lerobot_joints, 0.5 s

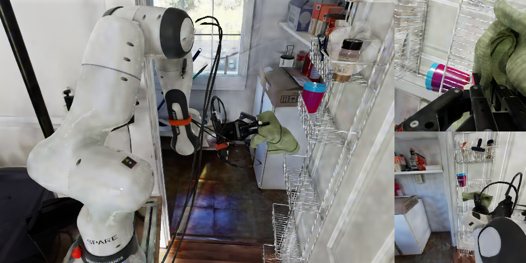R joints 66 35 -3 -127 -108 80 59, 481 369 215, 94 -19 28, 22 -30 -93, 13. Camera 179 -369 669, 6 84 -54, 100 -7 1
{"j1.pos": 66.1, "j2.pos": 35.4, "j3.pos": -2.6, "j4.pos": -126.9, "j5.pos": -108.1, "j6.pos": 80.0, "j7.pos": 58.9, "grip.pos": 15}

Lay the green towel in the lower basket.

{"j1.pos": 60.4, "j2.pos": 43.9, "j3.pos": -4.9, "j4.pos": -119.0, "j5.pos": -113.5, "j6.pos": 85.7, "j7.pos": 63.1, "grip.pos": 1}
